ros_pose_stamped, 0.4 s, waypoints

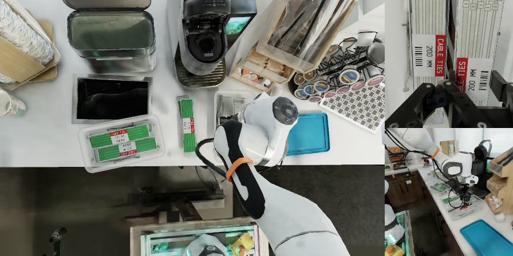R 515 -70 60, 1 7 -100, 2 100 7, 48. Camera 447 205 891, 6 -16 -98, -2 -99 16
pose: {position: {x: 0.5152, y: -0.0704, z: 0.0600}, orientation: {x: 0.008, y: 0.999, z: 0.036, w: 0.003}}
gripper: {position: 0.0484}

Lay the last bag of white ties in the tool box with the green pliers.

pose: {position: {x: 0.5097, y: -0.0713, z: 0.0449}, orientation: {x: 0.012, y: 1.000, z: 0.029, w: 0.002}}
gripper: {position: 0.0085}
